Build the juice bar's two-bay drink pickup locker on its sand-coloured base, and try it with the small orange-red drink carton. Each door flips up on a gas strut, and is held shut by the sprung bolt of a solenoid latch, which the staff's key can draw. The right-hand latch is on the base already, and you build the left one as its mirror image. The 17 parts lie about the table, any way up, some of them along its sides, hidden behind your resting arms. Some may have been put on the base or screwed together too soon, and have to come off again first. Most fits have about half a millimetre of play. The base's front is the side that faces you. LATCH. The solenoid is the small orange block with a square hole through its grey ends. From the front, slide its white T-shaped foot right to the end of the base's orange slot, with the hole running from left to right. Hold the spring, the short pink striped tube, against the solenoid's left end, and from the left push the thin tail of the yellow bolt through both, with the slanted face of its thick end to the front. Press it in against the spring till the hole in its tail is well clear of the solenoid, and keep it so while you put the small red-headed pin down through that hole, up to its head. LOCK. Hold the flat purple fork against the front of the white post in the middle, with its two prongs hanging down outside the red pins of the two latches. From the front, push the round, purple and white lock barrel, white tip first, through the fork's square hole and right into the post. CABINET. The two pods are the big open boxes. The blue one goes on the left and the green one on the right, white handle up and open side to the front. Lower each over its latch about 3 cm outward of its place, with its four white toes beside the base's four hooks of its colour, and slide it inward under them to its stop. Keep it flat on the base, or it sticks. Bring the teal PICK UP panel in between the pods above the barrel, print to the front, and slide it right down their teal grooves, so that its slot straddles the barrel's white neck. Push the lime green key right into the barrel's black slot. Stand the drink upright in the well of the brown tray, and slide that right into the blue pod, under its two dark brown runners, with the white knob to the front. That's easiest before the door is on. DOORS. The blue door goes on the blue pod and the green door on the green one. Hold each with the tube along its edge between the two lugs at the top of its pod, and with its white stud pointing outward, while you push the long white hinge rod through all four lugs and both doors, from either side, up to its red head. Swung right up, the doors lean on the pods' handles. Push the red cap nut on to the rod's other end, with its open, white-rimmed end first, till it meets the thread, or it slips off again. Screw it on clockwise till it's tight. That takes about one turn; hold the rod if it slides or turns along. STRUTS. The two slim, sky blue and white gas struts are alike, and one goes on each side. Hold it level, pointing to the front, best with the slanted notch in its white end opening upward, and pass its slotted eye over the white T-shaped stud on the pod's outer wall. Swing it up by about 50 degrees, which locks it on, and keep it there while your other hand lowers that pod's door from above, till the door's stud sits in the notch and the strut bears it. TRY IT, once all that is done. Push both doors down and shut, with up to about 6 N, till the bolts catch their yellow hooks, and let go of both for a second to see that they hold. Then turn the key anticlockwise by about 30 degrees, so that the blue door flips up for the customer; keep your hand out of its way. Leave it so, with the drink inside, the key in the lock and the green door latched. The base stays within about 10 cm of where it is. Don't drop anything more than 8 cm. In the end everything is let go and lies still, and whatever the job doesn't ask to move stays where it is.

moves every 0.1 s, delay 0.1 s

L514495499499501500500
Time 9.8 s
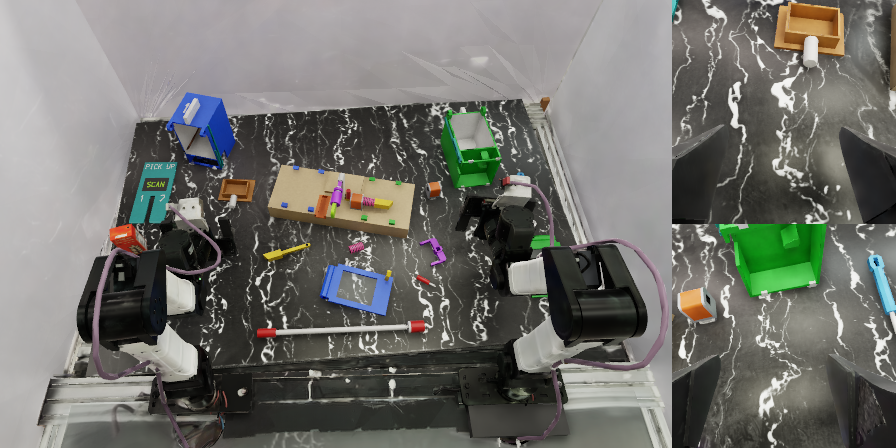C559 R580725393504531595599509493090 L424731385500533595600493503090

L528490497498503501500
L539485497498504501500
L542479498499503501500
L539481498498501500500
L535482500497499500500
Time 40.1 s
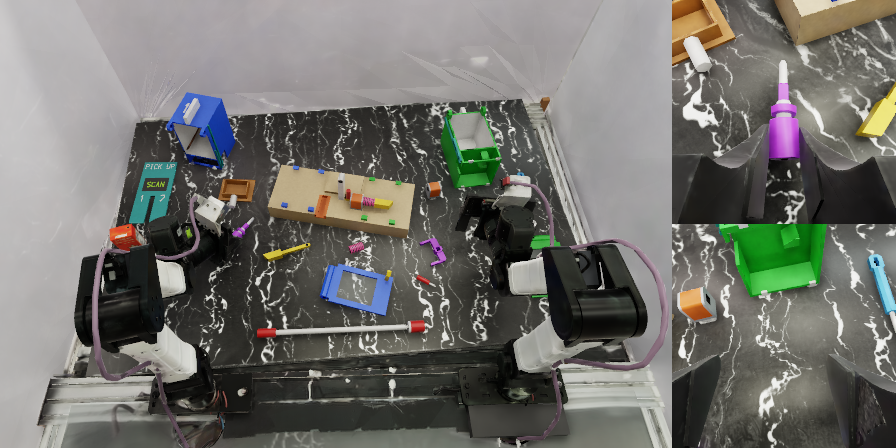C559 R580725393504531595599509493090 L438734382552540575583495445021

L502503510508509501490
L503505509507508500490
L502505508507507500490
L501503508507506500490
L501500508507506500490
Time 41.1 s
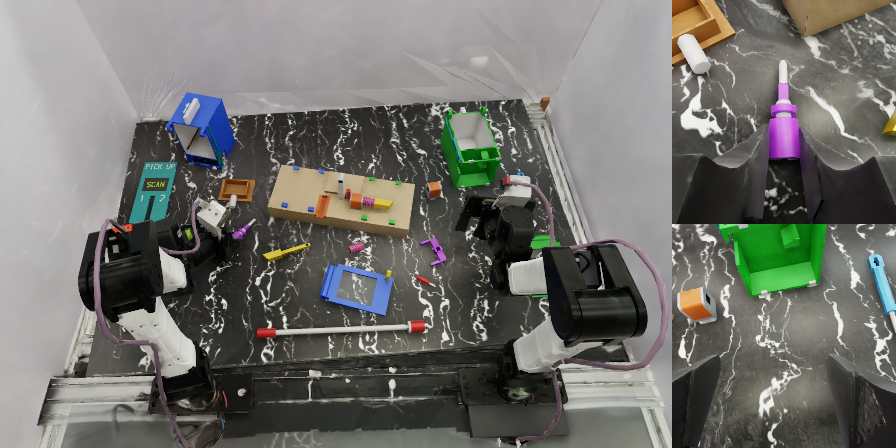C559 R580725393504531595599509493090 L438740385556537574580499440022

L502502502503505499490
L502502501502504499490
L501502501502504499490
L501502501501504499490
L501502501501504499490
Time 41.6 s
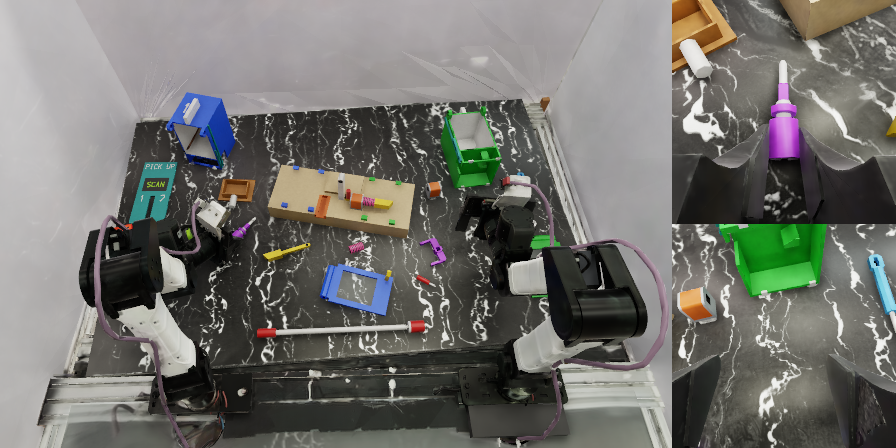C559 R580725393504531595599509493090 L438739385556536575580500440022

L501502501501503500490
L501502500
L501502500
L500502499
L500502499
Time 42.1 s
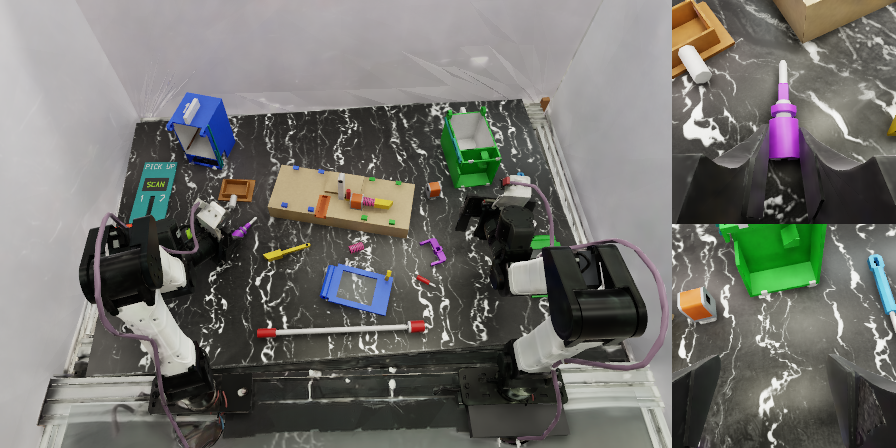C559 R580725393504531595599509493090 L438739386559534574578501437022

L500502499
L500502499
R487501508500496499500 L500502499498500500529
R474502515499493497500 L500502499498500500529
R465502522499490496500 L500502499498500499526
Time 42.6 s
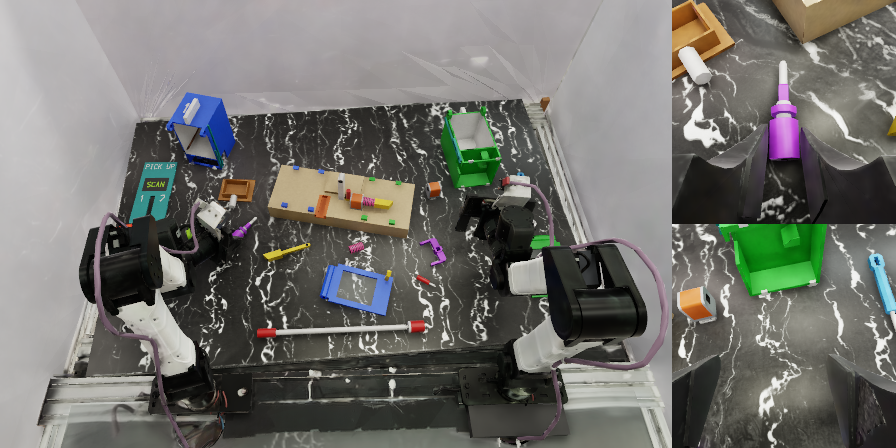C559 R578727393502532595600509495090 L438739386559534573578502437048

R459498528500489495500 L500502498
R462498529500489494500 L500502497
R468501525499491494500 L501502497
R468503524499491494463 L501502497
R467504523498491494463 L501502497
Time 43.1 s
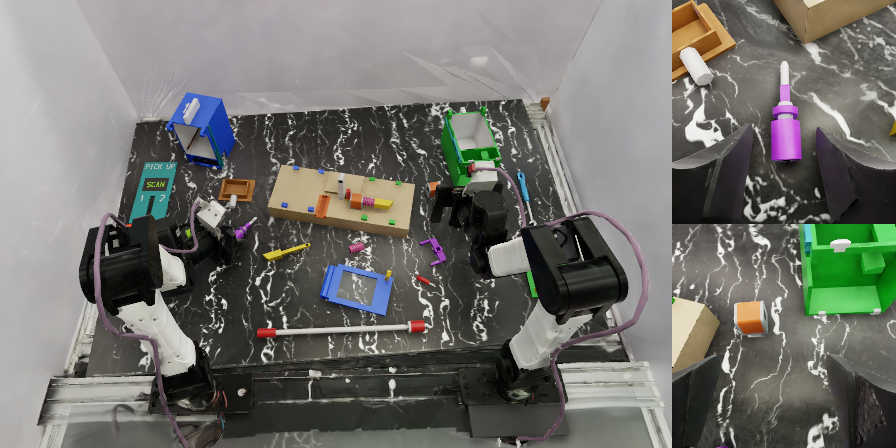C559 R563727403488532594599505511080 L438739386559534573578502437050

R474503518498493495473 L501502498
R484502511499496496500 L496495492
R495502504499498497500 L492490487
R499503502499499497500 L489486484
R499502502 L493485487
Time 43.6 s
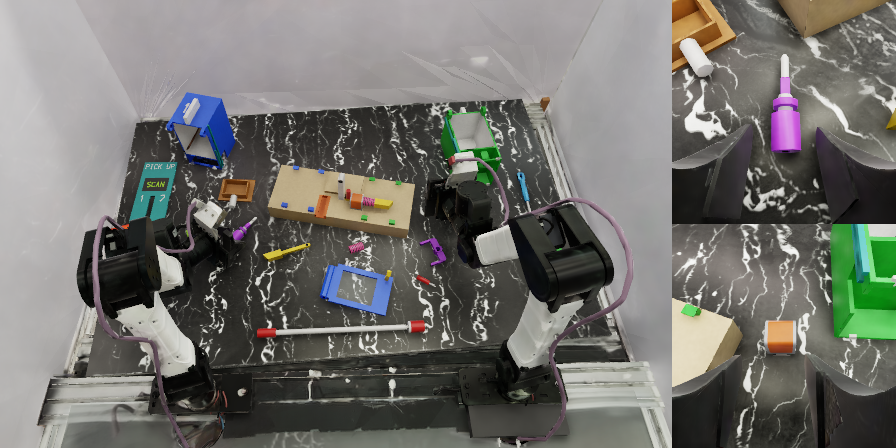C559 R556727407484533593599502517053 L435739383558536573579497439050

R499502502 L496483491504502502500
R499501502 L498483493505503502500
R499501502 L497482494506503502500
R499500502 L496481496506502502500
L497481496507503502500
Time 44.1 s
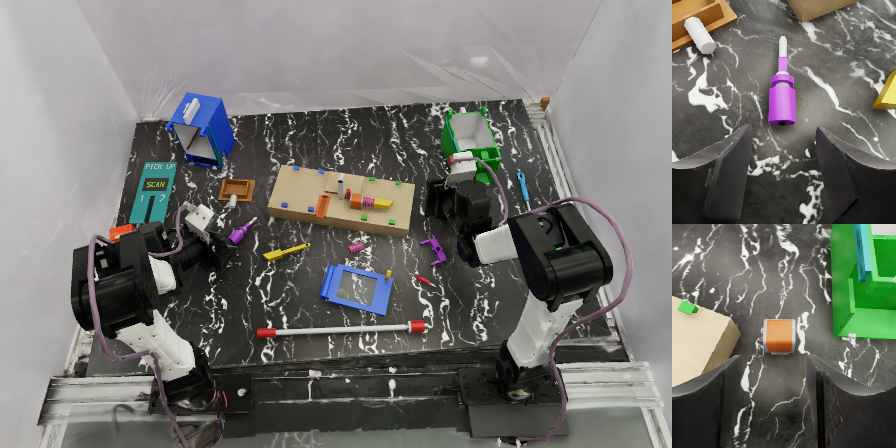C559 R557728407484534593599500517053 L433737380557538572579496439050

L498482496506503502500
L498482496506503501500
L499483497506503501500
L500485500507503501500
L501487502507503502500
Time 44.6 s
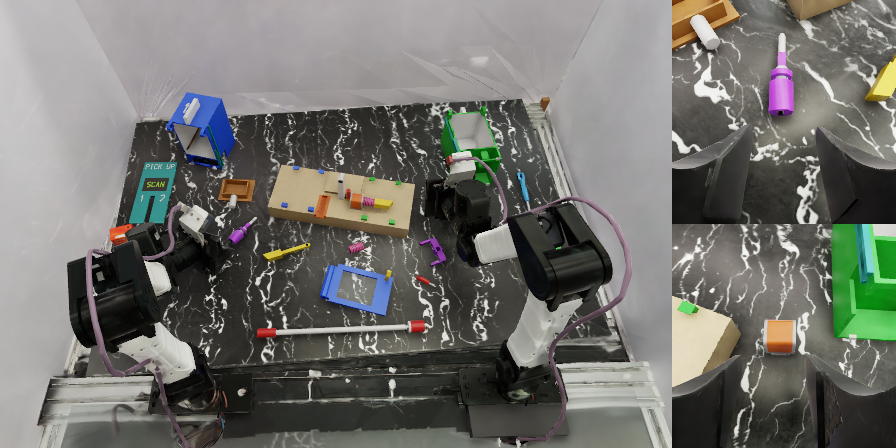C559 R556728407484534593598500517053 L432735377558538572579495439050

L501488503507503502500
L501487504507502502500
L500487504508502502500
L500487505508502502500
L500490504506501502500
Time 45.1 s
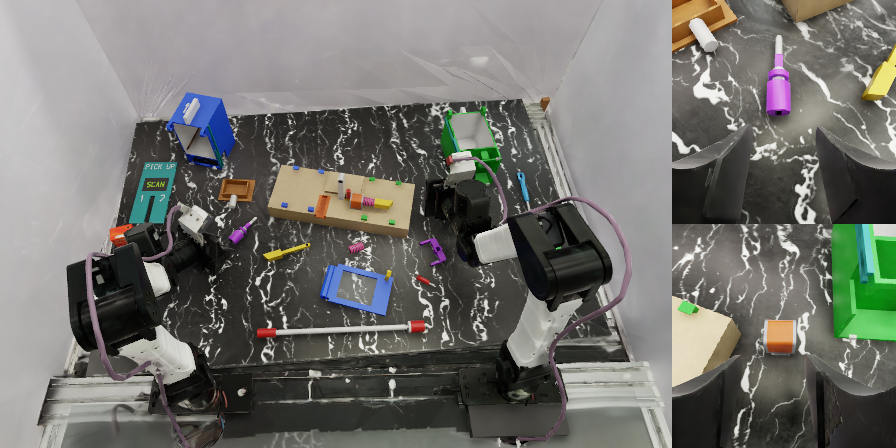C559 R556728407484534593598500517053 L432733377559537572578496438050

L500494503504501502500
L499497502
hold
hold
hold
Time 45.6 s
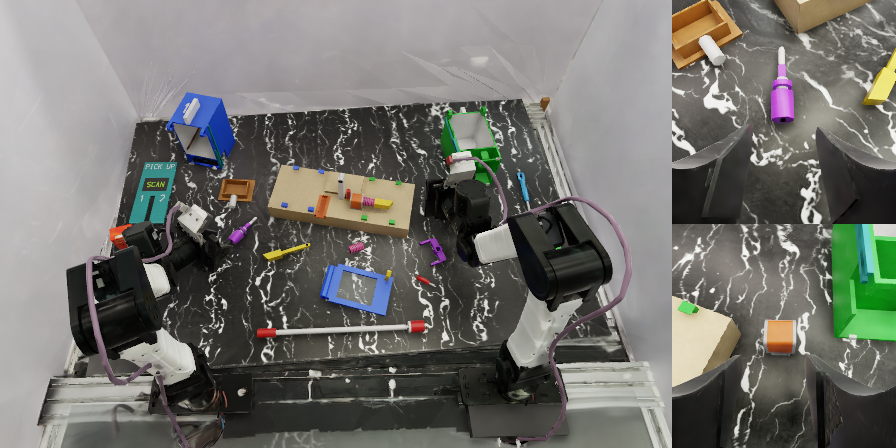C559 R556728407484534593598500517053 L432731378559535573578501437050

R500505507
R501510513
R502513516
R503510514502501501500
R502503513503501501500
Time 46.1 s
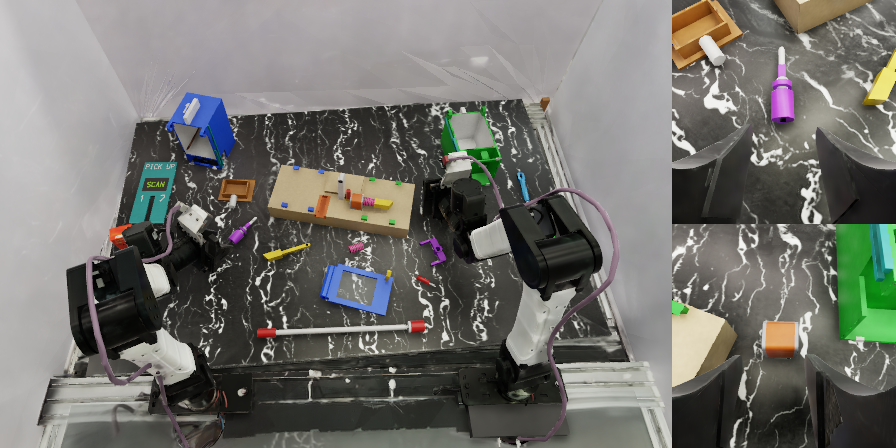C559 R556733410484537591598499517053 L432731378559535573578501437050

R501498513505500501500
R501497513505500501500
R502498512504500501500
R503498509503500501500
R503497509503500501500
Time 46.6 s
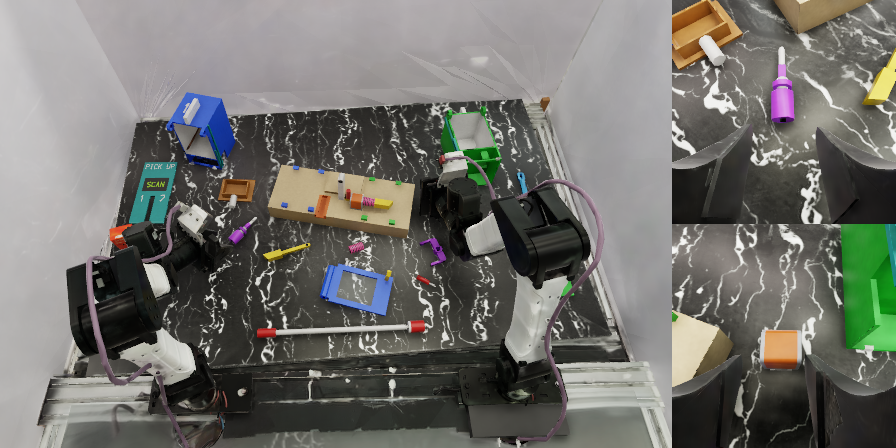C559 R555736413484537592598500517053 L432731378559535573578501437050

R503498509503500501500
R503498509503500501500
R504498507503501501500
R504496505503501501500
R505494504503501501500
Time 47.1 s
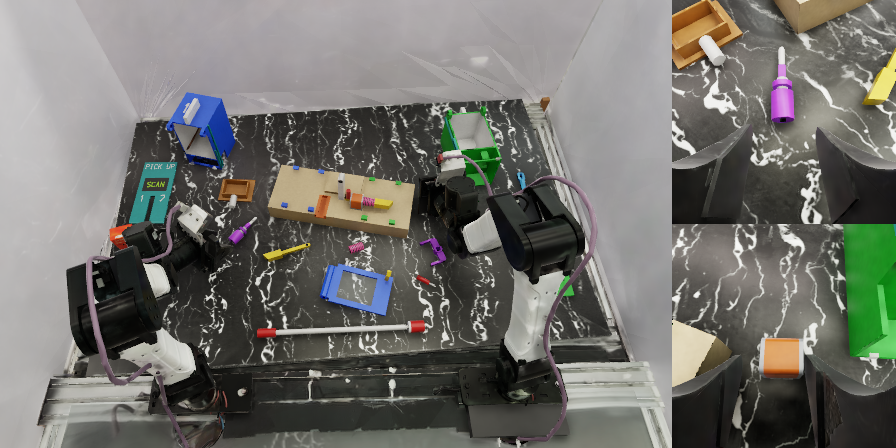C559 R555737415484536592598500517053 L432731378559535573578501437050

R504494504503500501500
R504494503
R504494503
R504495503502500500464
R504497502502501500464
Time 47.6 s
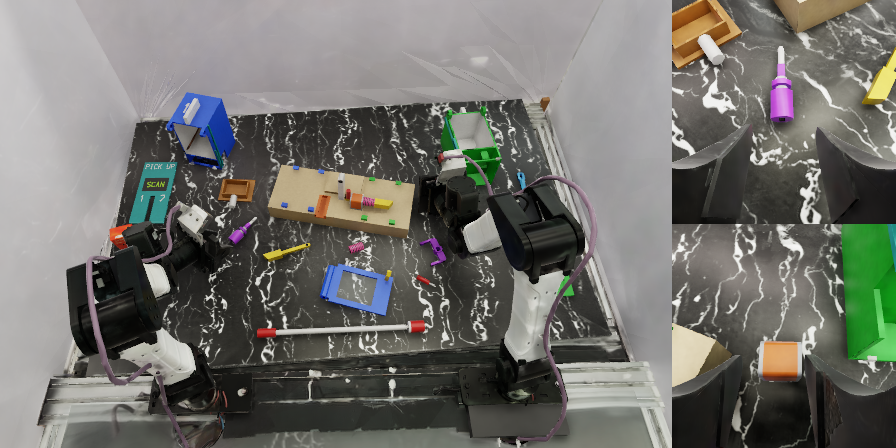C559 R555736416484535593599500517043 L432731378559535573578500437050

R502499501501500500473
R500499500501500500487
R500500500500500500487
R500500500500500500487
hold
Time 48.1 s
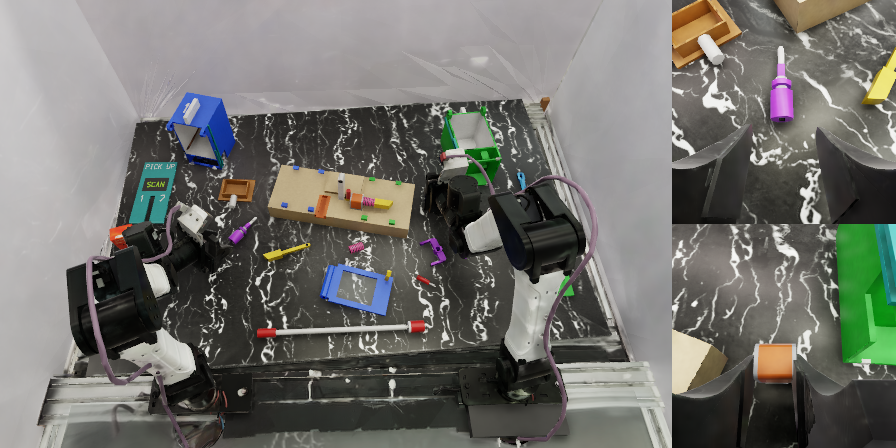C559 R556735416484534593599500517030 L432731378559535573578500437050

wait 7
R499487498
R497473497
R497457485500501500490
R497441475501503500490
R490438463501505501490
R486452450498508500490
R476480449493508500490
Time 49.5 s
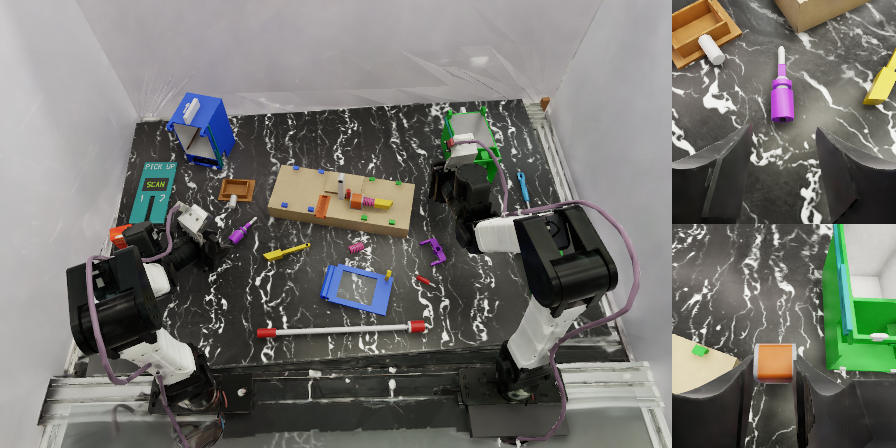C559 R554714412486527595599500515030 L432731378559535573578500437050

R473500452490509500490
R477510460489510500490
R477514465490512499490
R475509469493512500490
R473502473496512500490
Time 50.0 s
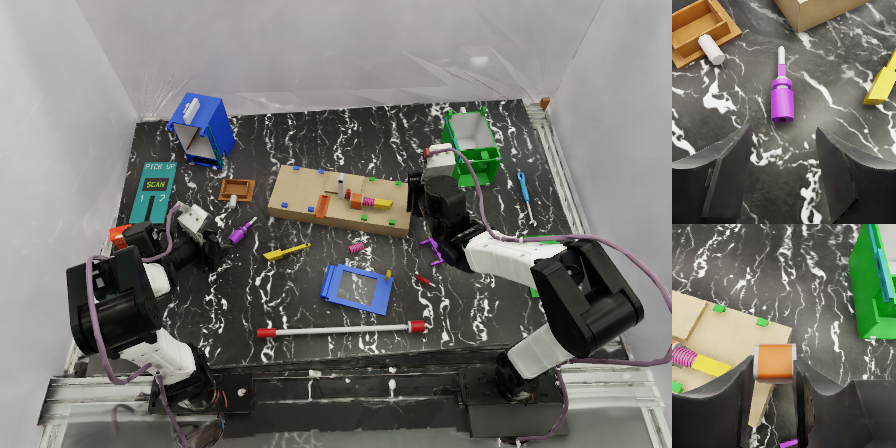C559 R540710398489532594599500512030 L432731378559535573578500437050

R470497477498512501490
R469495481500512502490
R470500482499512501490
R470504480498512500490
R470504480498512499490
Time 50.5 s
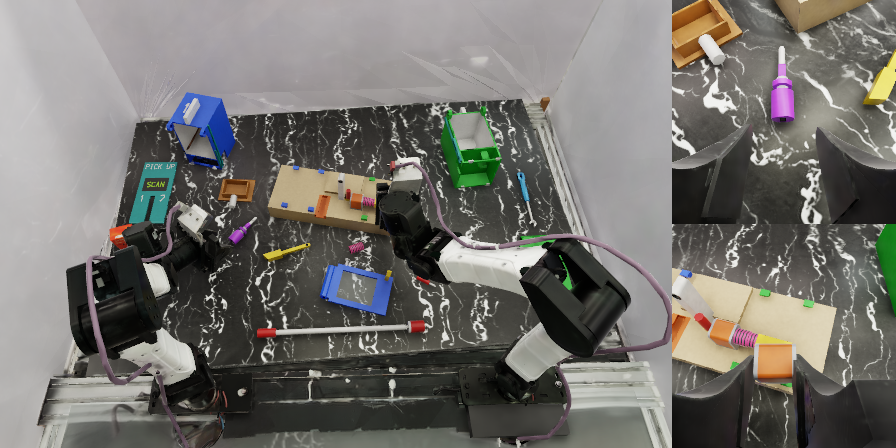C559 R524709390493533594600501507030 L432731378559535573578501437050

R471502480498512499490
R471502479499512499490
R472503478499512499490
R474504479499512498490
R473505479499512497490
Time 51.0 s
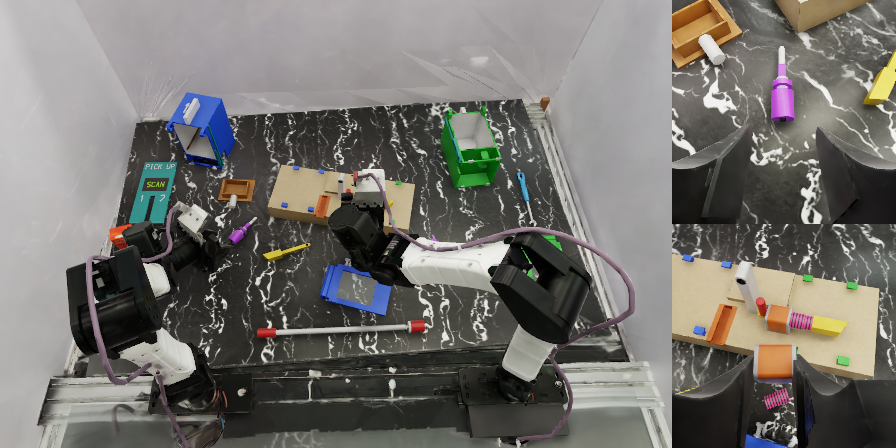C559 R505709382498534594600504501030 L432731378559535573578501437050

R474505479499512497490
R476505480500512496490
R477512485500512495490
R479518491500513494490
R483520496501513494490
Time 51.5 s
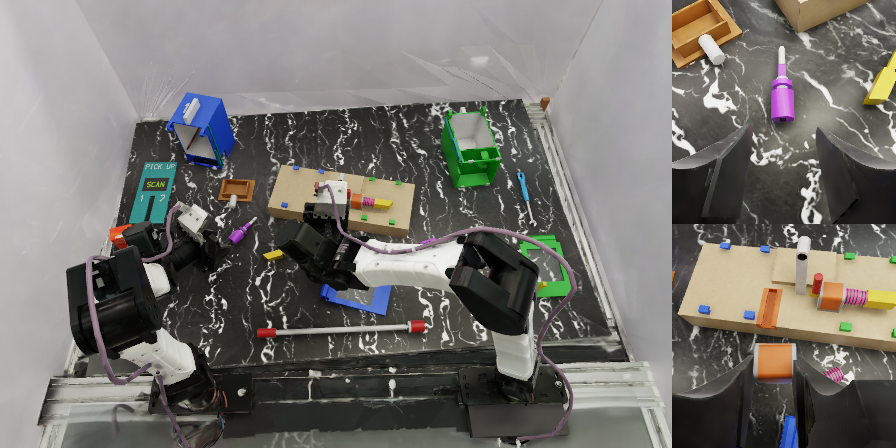C559 R490711378504535593600506494030 L432731378559535573578501437050

R494525504501512494490
R504523509502511494490
R510520513502510494490
R509515514503509495490
R512506512503508495490
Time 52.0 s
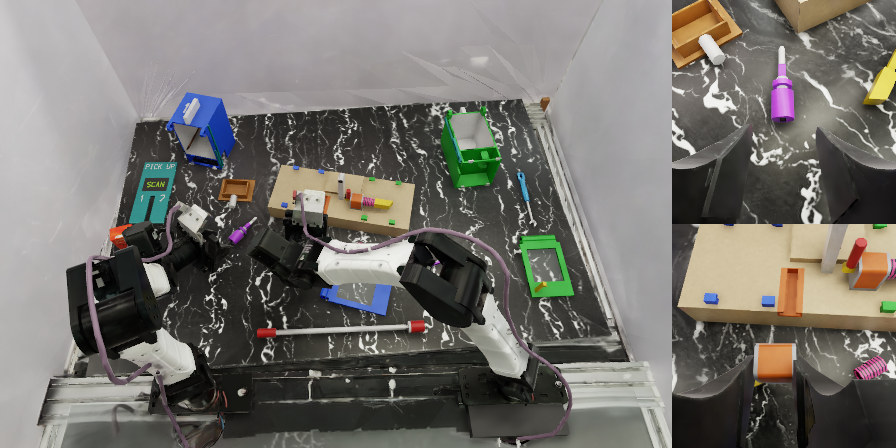C559 R481723381511538592599504486030 L432731378559535573578501437050

R514502512503508495490
R514500510504507495490
R513500510504506495490
R515502509503506495490
R514502510503505495490
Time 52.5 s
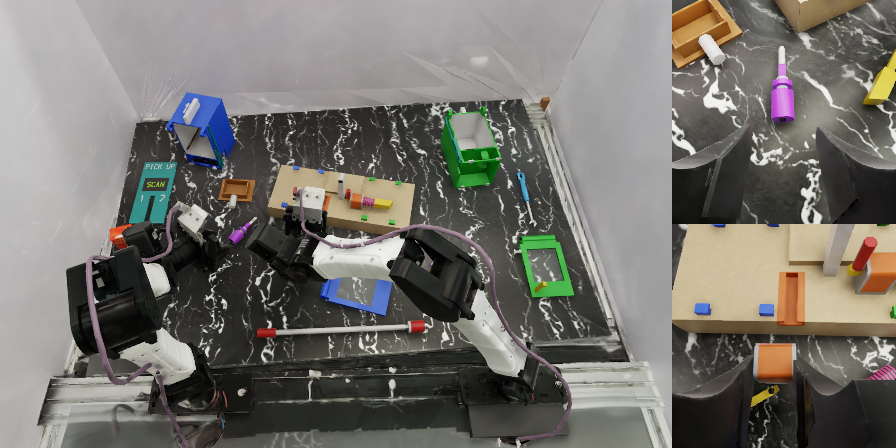C559 R482725385514538591598504483030 L432731378559535573578501437050

R513501509503505495490
R511500509503504495490
R510500507503504495490
R509499505503504495490
R508497503503503495490
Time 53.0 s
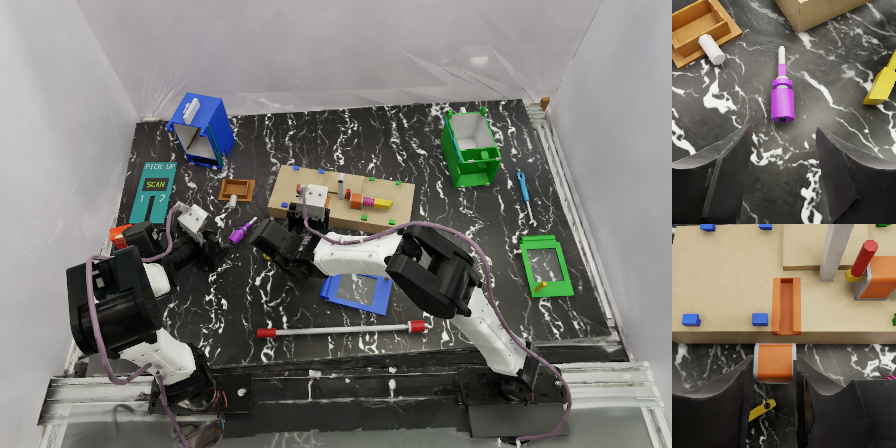C559 R483728388516537591598504481030 L432731378559535573578501437050

R508495502503503495490
R509495501503503495490
R509495501503503495490
R510495501503503495490
R510496501502503495490
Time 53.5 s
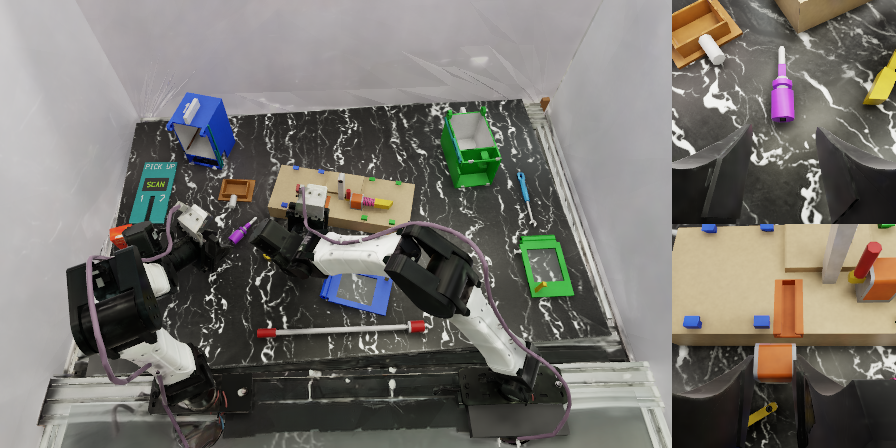C559 R483728389516537592598504481030 L432731378559535573578501437050

R508497500502503496490
R507498500501502497490
R505500499
R503501499
R501501499
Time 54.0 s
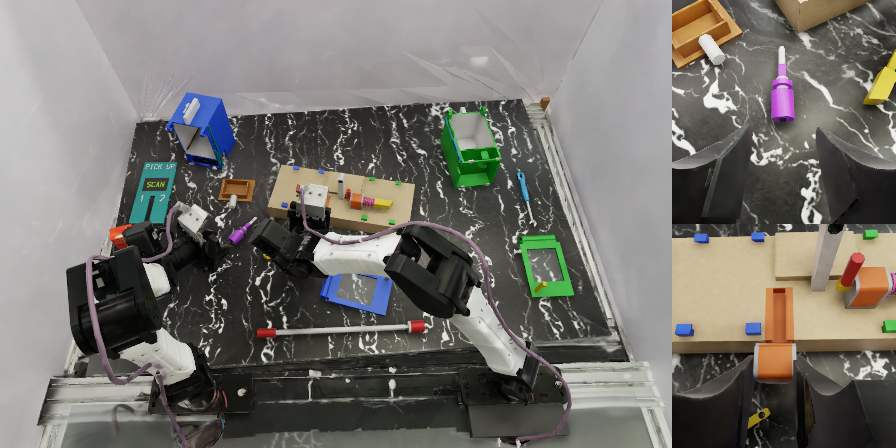C559 R485726389520533592598502478030 L432731378559535573578501437050

hold
hold
hold
hold
hold
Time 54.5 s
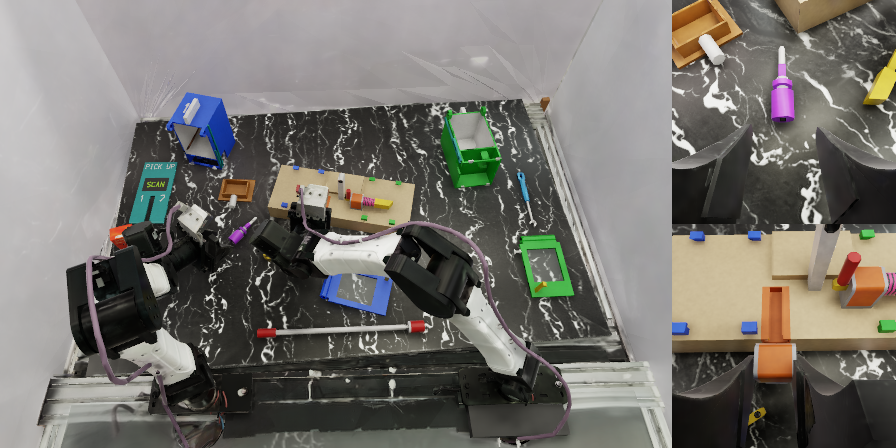C559 R486727389521534592598500478030 L432731378559535573578501437050

R499500501
R499500503
R499500504
R499500506
R499500506499499501490
R498500506
R497501506499497502490
R495501506499497502490
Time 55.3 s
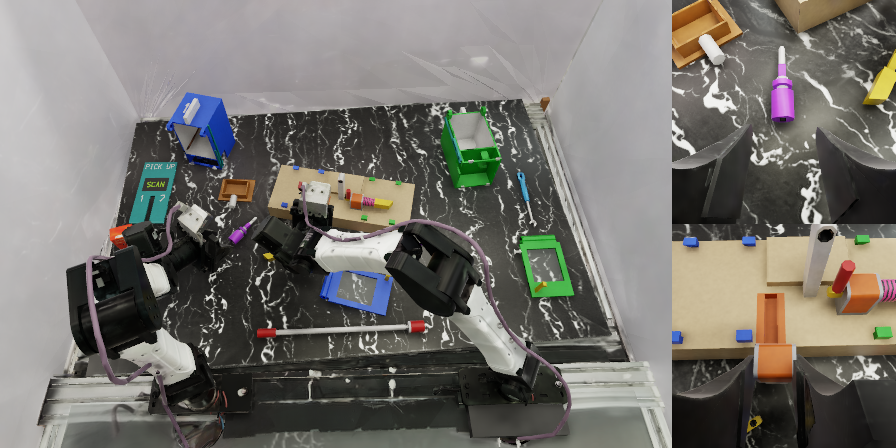C559 R488726391522533592597499477030 L432731378559535573578501437050

R494501504499497503490
R494502501499497502490
R494503500499497502490
R494503500499497502490
R494503500499497502490
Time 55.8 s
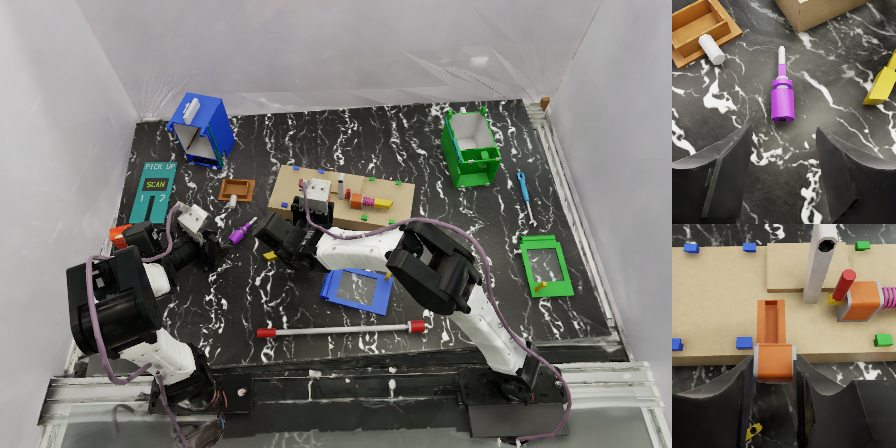C559 R487726392522533592597500477030 L432731378559535573578501437050

R495503499499497502490
R497503499
R497503499
R500502499
R502501498
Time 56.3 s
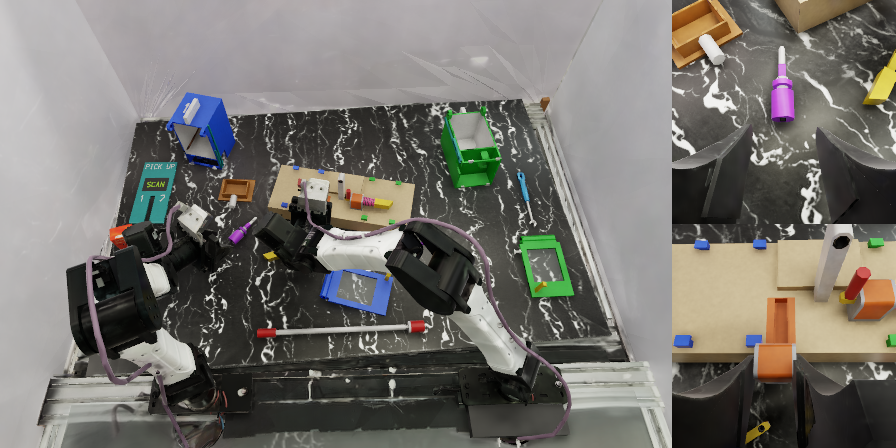C559 R485727392518534592598502480030 L432731378559535573578501437050

R503500498
R502499499
R501497499
R501497499
R501497499
R501497499
R501497499
R501497500
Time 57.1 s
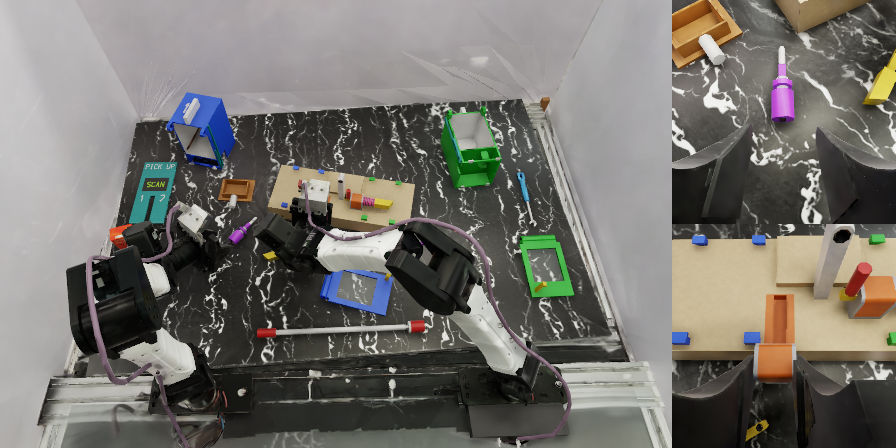C559 R486728392518535592598501480030 L432731378559535573578501437050

R500497500
R500497500
R500496500
R499496500
R499496501
R498496500
R497495498
R497495499
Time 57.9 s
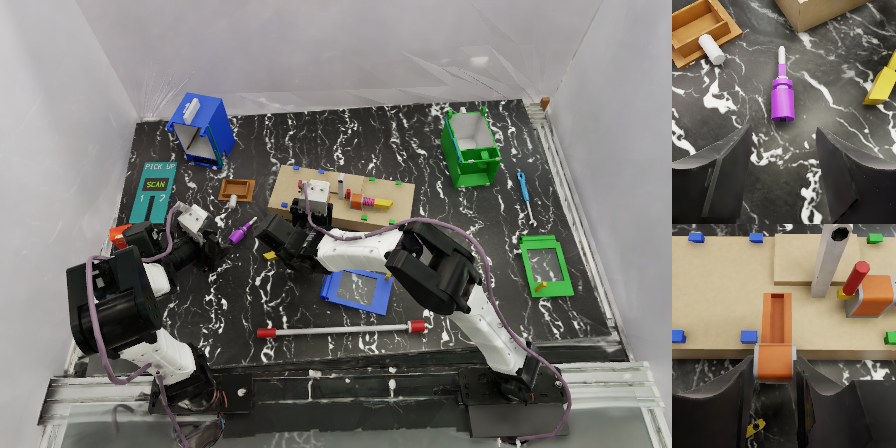C559 R486728391519535592598500480030 L432731378559535573578501437050

R497495499
R497494501
R497494501502500502490
R497494502502501502490
R497494502502501503490
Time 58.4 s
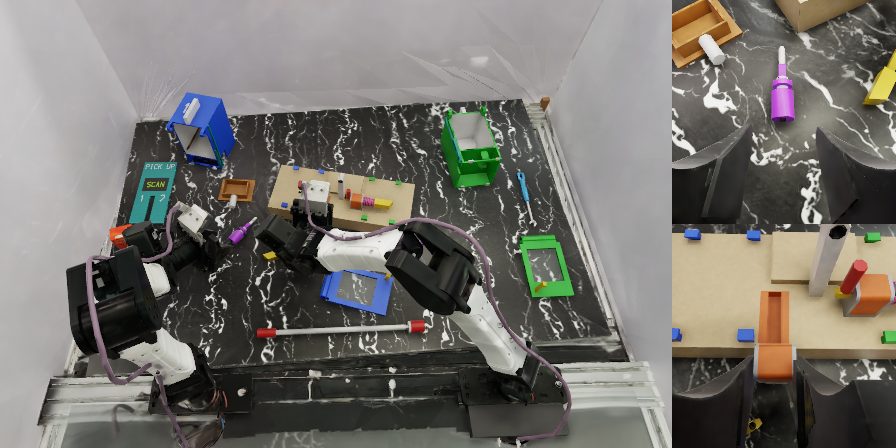C559 R487728391519536592598499480030 L432731378559535573578501437050

R497494502502501503490
R497494502502501502490
R498494502502501502490
R498495501
hold
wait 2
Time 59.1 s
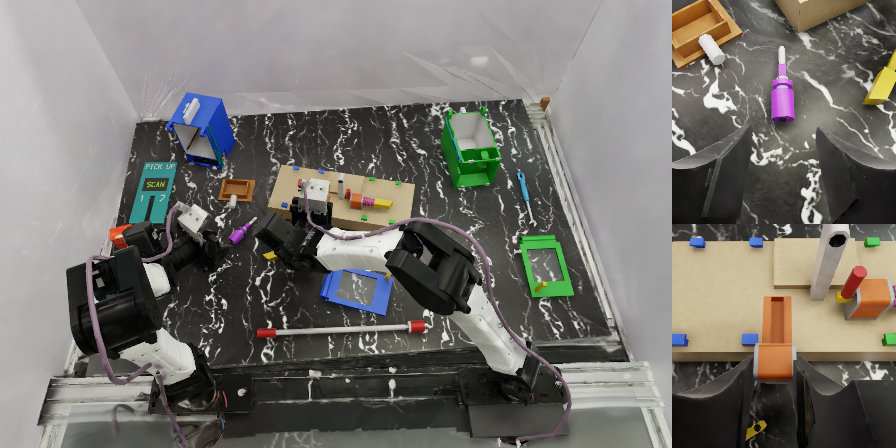C559 R486727392519534592598500479030 L432731378559535573578501437050

hold
R500500502
R502500505
R502500506
R502500507
R501500506
R502501506
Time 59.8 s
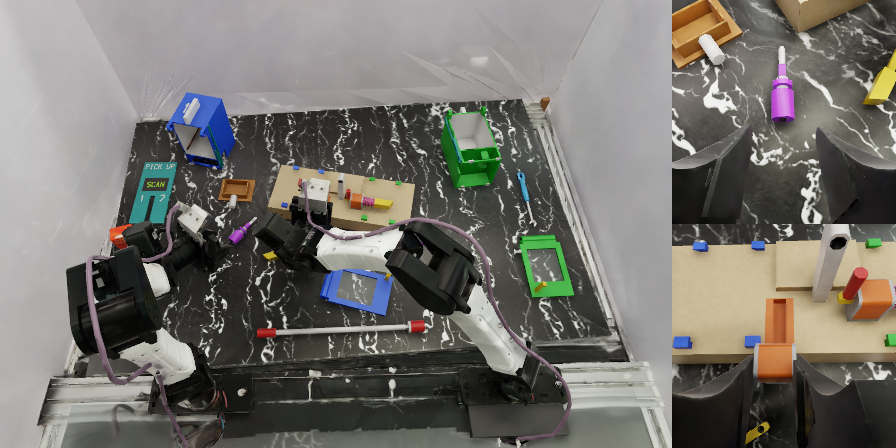C559 R486726392519534592598502479030 L432731378559535573578501437050

R503501507
R503501509
R503502509
R503502508
R503501508
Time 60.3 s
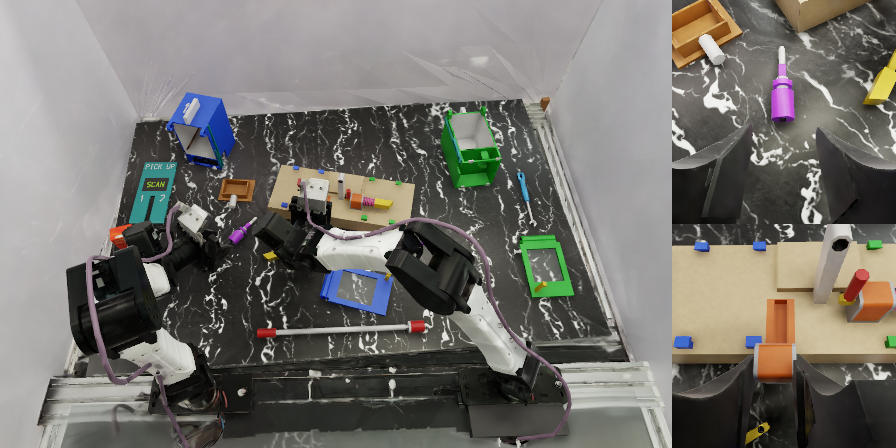C559 R486726392519534592598501480030 L432731378559535573578501437050

R503502508
R503502508
R503502508
R503502508
R503502508
R503501507
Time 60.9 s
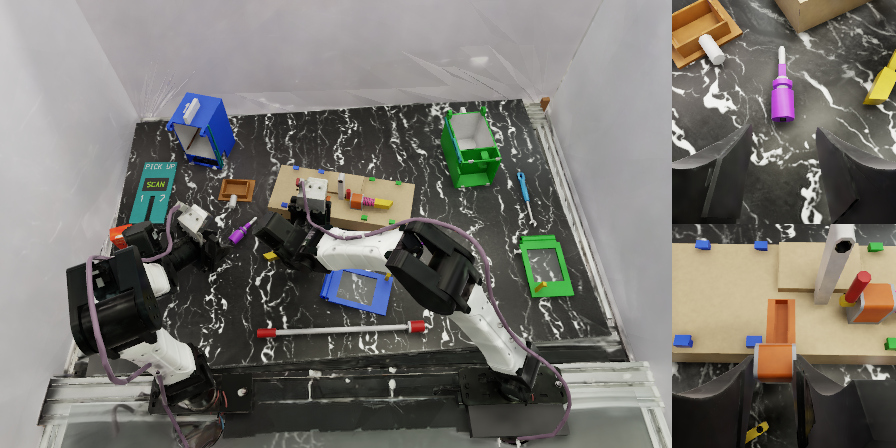C559 R485726392518534592598500481030 L432731378559535573578501437050

R503501507
R504501507
R504500506
R504500506
R504500506501502502490
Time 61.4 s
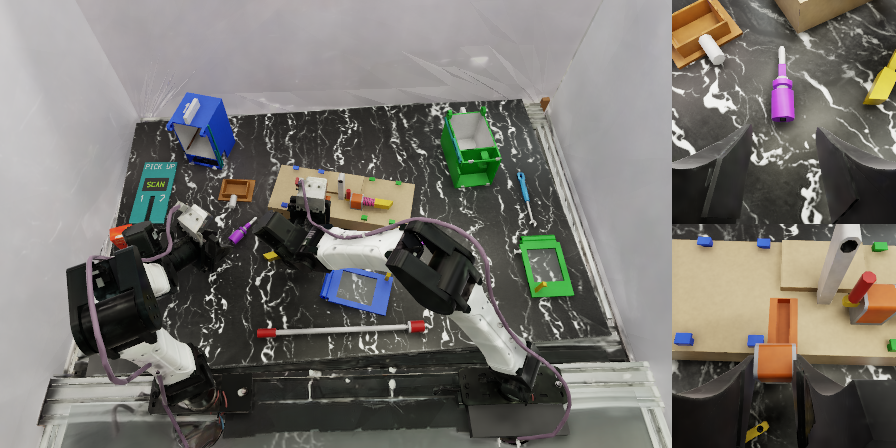C559 R485727392517535592598499482030 L432731378559535573578501437050

R504500506501502502490
R504500506501502502490
R504500506501502502490
R504499506501502502490
R503499502502502502490
R502500498502502502490
R501499496502502502490
R501500495
R500500492502502502490
R499500489502502502490
R499500486502502501490
R499500486
R500500486
R500500486
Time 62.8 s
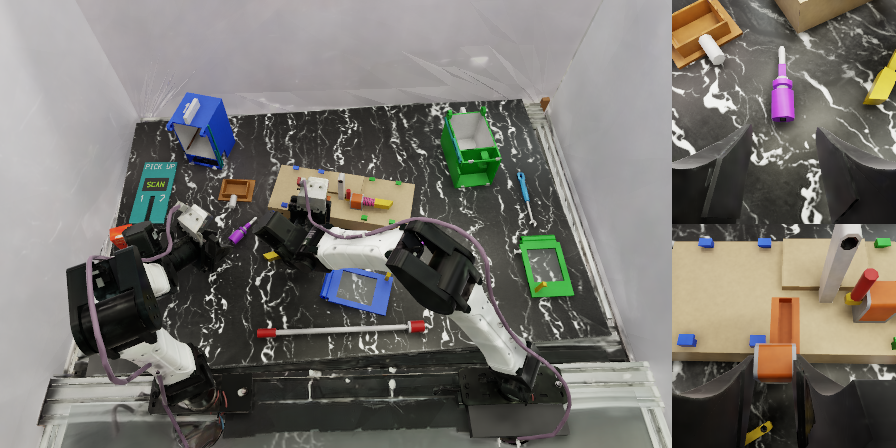C559 R485727393517535592598502481030 L432731378559535573578501437050

R500500486
R501500486
R500500486
R502500488501500497490
R503501489500500496490
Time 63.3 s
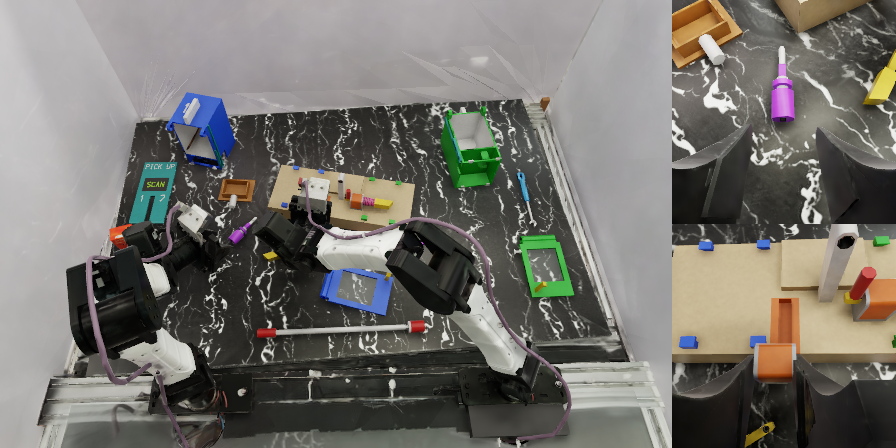C559 R485726392518534592598504479030 L432731378559535573578501437050

R502502491499499497490
R500503493498498498490
R499504495498498498490
R500504497
R499503499
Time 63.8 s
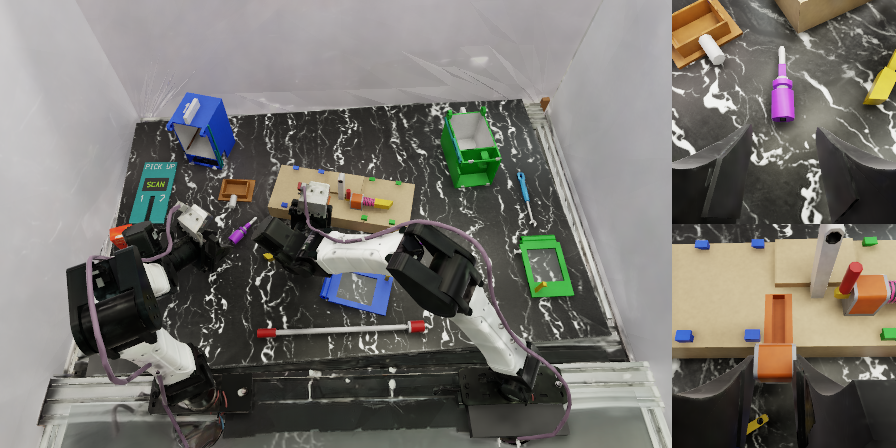C559 R486726390519533593598502479030 L432731378559535573578501437050

R499503500
R498503500
R498503500
R498503500
R498502500
R498502500
R498502500
R499502500
hold
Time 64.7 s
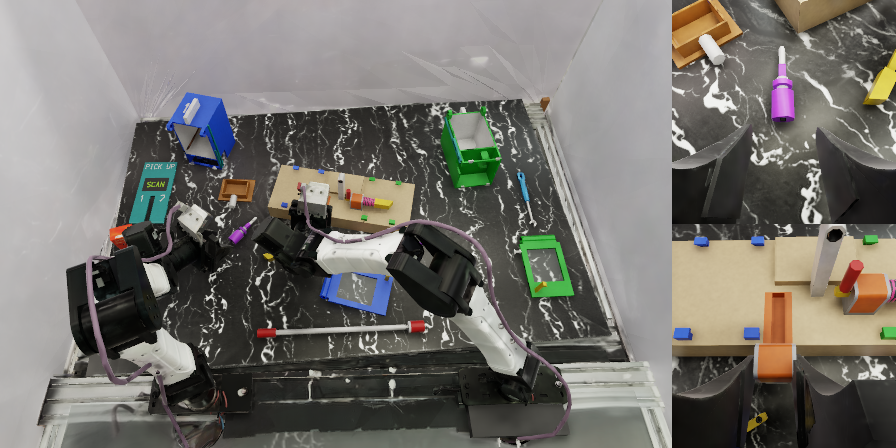C559 R486726390519534592598501480030 L432731378559535573578501437050

hold
hold
R501501503
R503501506500501501490
R503501506
R503501508
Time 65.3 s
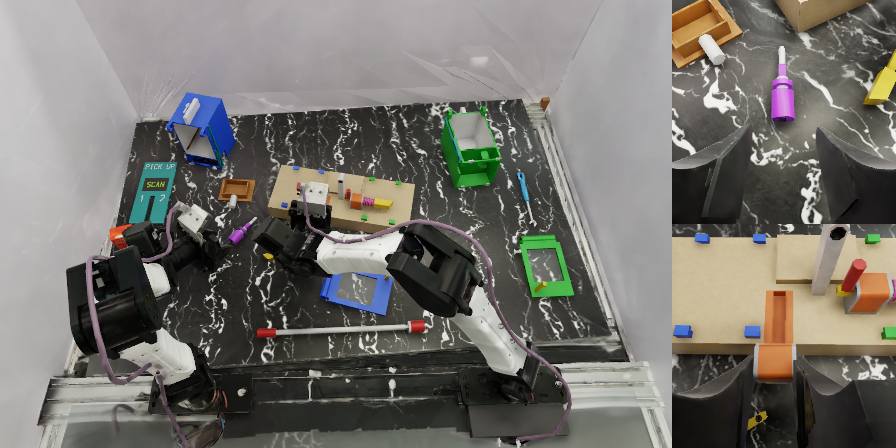C559 R485726390518534592598501481030 L432731378559535573578501437050

R502501507
R502501507
R503501507
R503501507
R504501507
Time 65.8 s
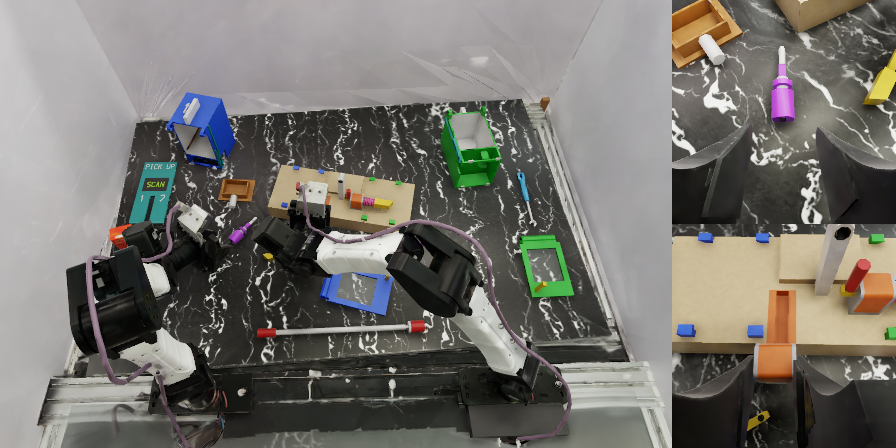C559 R485726390517534592598501482030 L432731378559535573578501437050

R504501507
R504502506
R503502504
R501502501
R500503500
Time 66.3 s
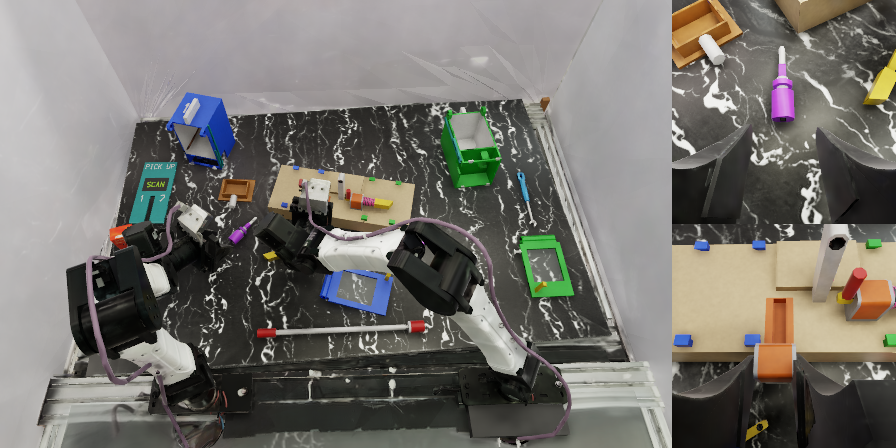C559 R486726392518534592598502480030 L432731378559535573578501437050

R500503499
R500503499
R500503499
R500503499
R500503499
R500503499
R500503499
R500503499
R500503499499500498490
R500504499
R500504499
R500502499
hold
R500497500
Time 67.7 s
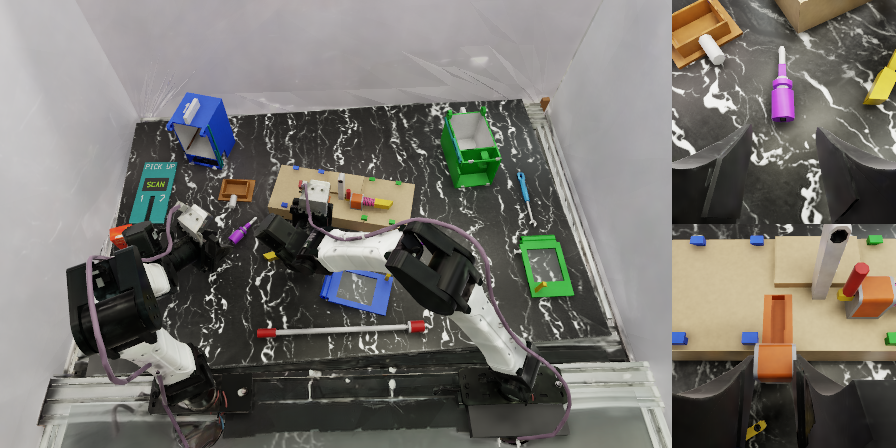C559 R486728392518534592598501480030 L432731378559535573578501437050

R499497501
R499496501
R498496501
R498496501
R498496501
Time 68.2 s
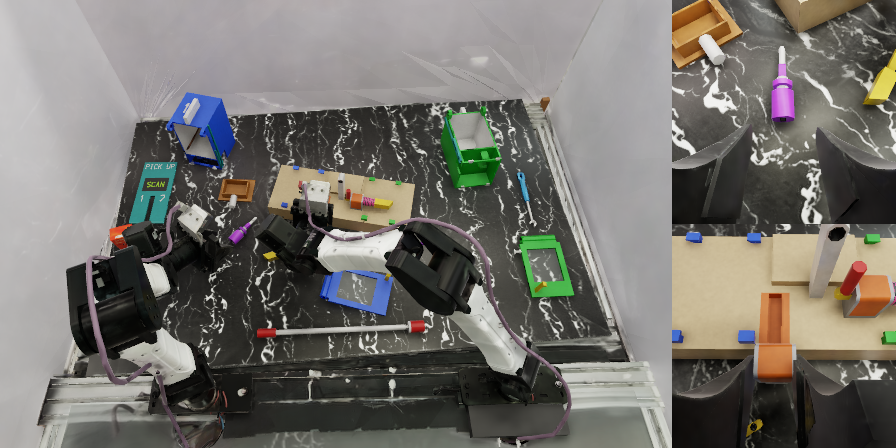C559 R487728391519535592598500480030 L432731378559535573578501437050

R498497501
R499498501
hold
hold
hold
